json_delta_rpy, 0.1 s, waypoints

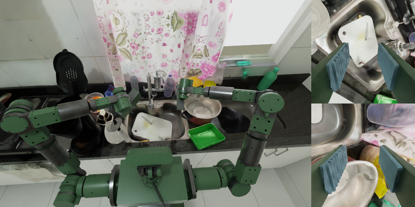R 512 -208 392, 63 -12 -77, 77 -4 64, 42. L 393 101 447, 37 -6 -93, 71 -62 32, 38. Camera -118 -23 1122, 63 -2 -78, -5 -100 -2

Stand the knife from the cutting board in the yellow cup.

{"right": {"position": {"x": 1.1, "y": 40.7, "z": -65.9}, "rotation": {"roll": 8.9, "pitch": 10.1, "yaw": -1.8}}, "left": {"position": {"x": -0.2, "y": -0.4, "z": -0.8}, "rotation": {"roll": 0.3, "pitch": 0.1, "yaw": 0.0}, "grip": 0.45}}
